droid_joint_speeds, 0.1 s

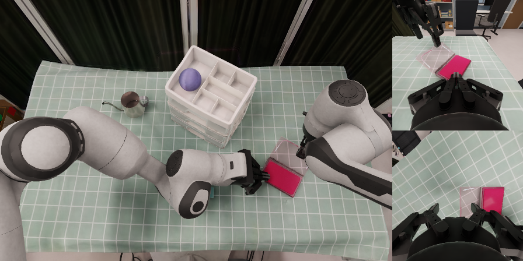R joints -90 40 68 -136 -70 134 107, 460 -414 70, 2 -13 -99, -85 52 -9, 85. L joints 8 69 -50 -129 23 203 13, 355 -278 32, 2 -82 -57, -100 -2 -1, 1. Camera 175 -64 878, 37 0 -93, 1 -100 0

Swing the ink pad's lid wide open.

[-0.66, -0.22, 0.69, -0.22, 0.36, -0.11, -0.27, 0.00, 0.47, -0.37, -0.21, -0.48, 0.05, -0.08, -0.08, 1.00]
